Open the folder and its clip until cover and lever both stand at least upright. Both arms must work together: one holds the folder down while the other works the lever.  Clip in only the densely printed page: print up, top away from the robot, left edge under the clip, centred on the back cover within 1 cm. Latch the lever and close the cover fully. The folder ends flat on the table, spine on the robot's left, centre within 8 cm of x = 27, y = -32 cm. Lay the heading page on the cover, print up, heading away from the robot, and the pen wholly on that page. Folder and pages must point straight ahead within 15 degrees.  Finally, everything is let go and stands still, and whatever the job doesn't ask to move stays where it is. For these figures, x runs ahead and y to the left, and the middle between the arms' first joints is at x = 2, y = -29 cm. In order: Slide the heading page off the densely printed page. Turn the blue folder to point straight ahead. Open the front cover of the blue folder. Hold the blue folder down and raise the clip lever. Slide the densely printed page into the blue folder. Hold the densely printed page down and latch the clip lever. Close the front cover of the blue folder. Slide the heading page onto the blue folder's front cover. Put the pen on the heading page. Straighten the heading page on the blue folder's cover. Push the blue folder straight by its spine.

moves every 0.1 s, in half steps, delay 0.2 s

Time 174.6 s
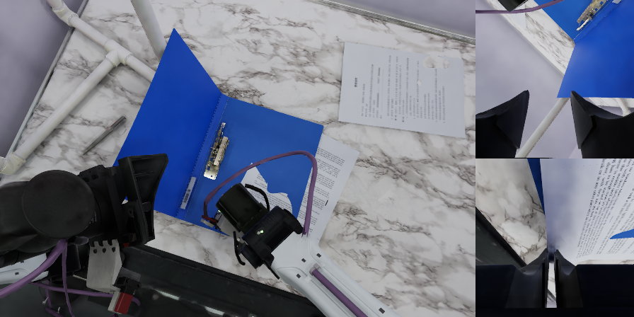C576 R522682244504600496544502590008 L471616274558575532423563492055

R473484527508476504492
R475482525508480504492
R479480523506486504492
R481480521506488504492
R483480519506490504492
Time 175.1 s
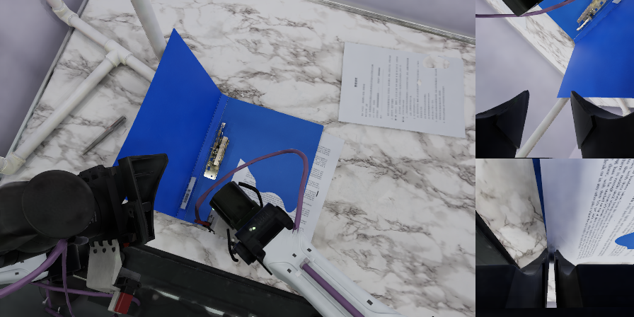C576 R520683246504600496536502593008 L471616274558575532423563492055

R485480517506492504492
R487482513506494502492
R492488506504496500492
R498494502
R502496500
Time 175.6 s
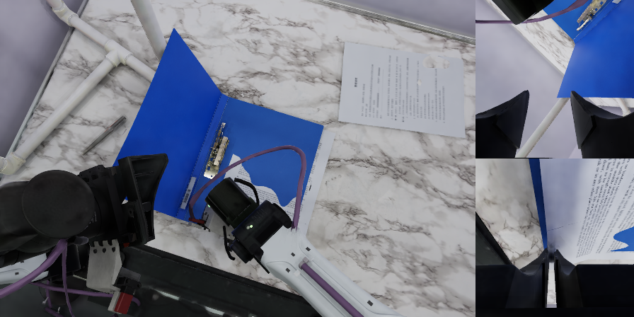C576 R517681249502600500533500595008 L471616274558575532423563492055

R504498500
R504498498
R504498498
hold
hold
hold
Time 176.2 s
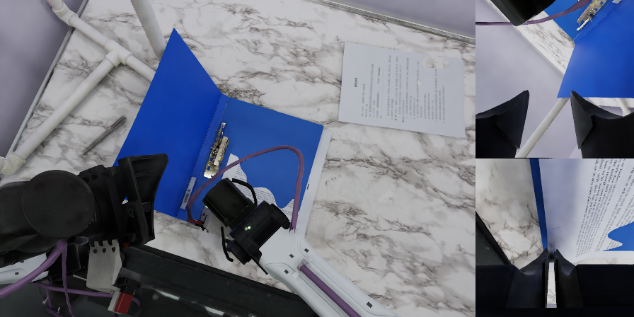C576 R517680249502600500532499595008 L471616274558575532423563492055

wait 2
R498502500
R498504500
R494510498
R490516497498502502492
R484520497
R480522495
R474522497
R468520502
R464514508
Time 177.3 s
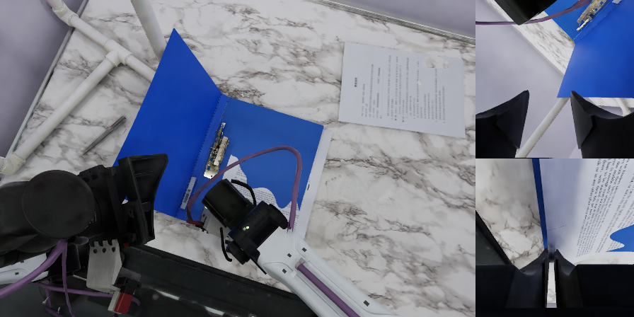C576 R517682248504600498531500595008 L471616274558575532423563492055

R464512508500504506492
R464510508
R466512506
R466512506
R470512504
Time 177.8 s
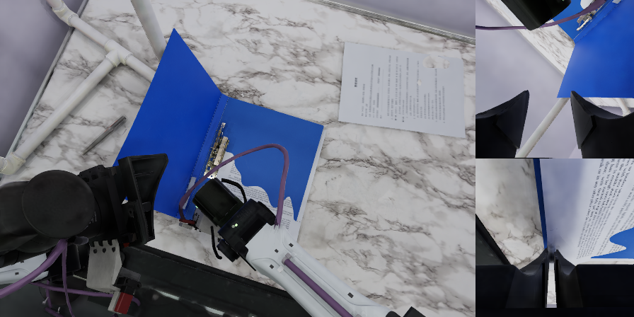C576 R513682249503600499531500595008 L471616274558575532423563492055

R476512499
R482510499
R486510497498504500514
R488512497498504500506
R490512495
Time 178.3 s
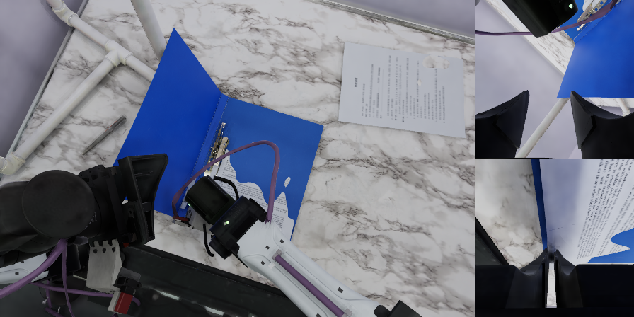C576 R510682251502600500531499595009 L471616274558575532423563492055

R490512495
R492510494
R494506498
R494502500
R494500502
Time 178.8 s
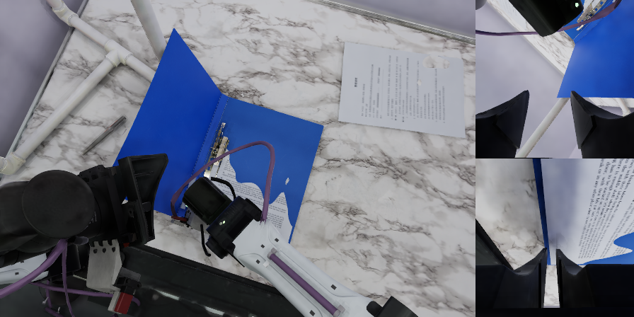C576 R510683250504600499532500595014 L471616274558575532423563492055

R496500502
R496500502
hold
hold
hold
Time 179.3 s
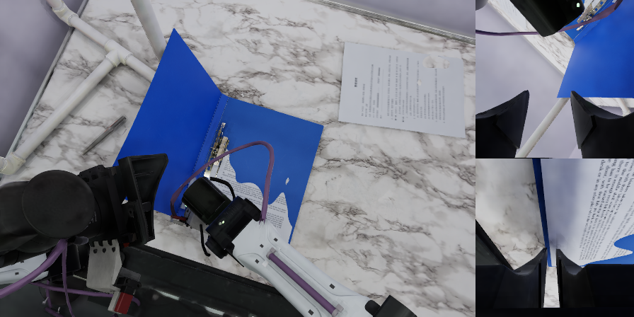C576 R509684250503600499533500594014 L471616274558575532423563492055

hold
R500490500
R500480500
R502466500
R506452496
R510452491
R511452489
R513460487
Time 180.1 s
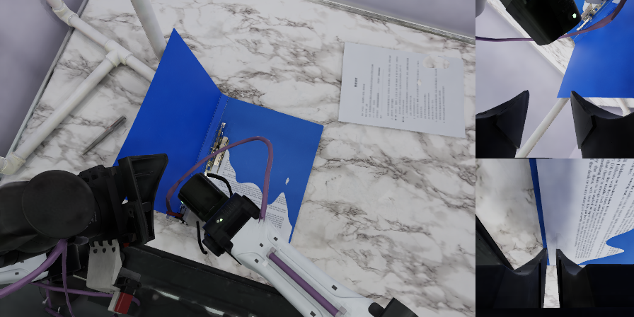C576 R507681252501600500533499594014 L471616274558575532423563492055

R513466489
R511472489
R510474491
R508476494
R506476494
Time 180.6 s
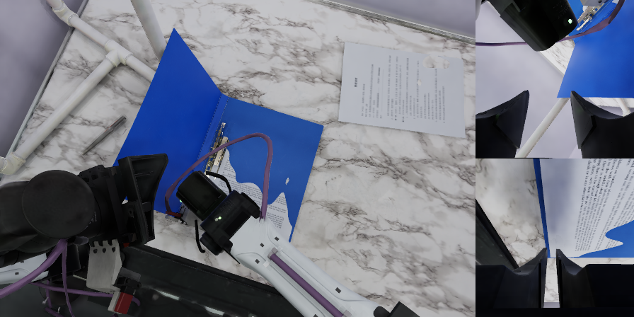C576 R508678251503600499533500594014 L471616274558575532423563492055

R506478496
R504486496
R502496498
hold
R500504500
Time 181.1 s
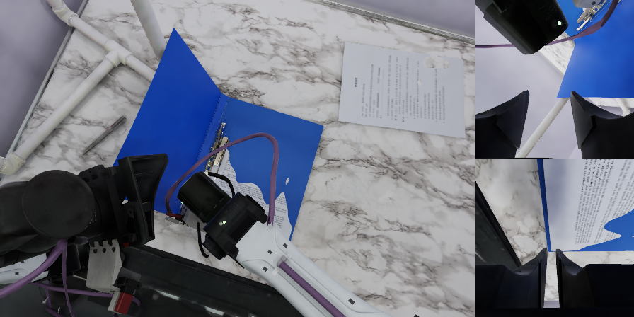C576 R509675250502600500533500594014 L471616274558575532423563492055

R500504502
R500504502
R500504502
R500504500
R500504500
R500504500
R500504500
R500504500
R500504500
R500504500
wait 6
R506504502500504500500
R510504505500510500500
R523504513500524500500
R535506520500538500500
R545506528500550498500
R552506529500556498500
R549508525500558498500
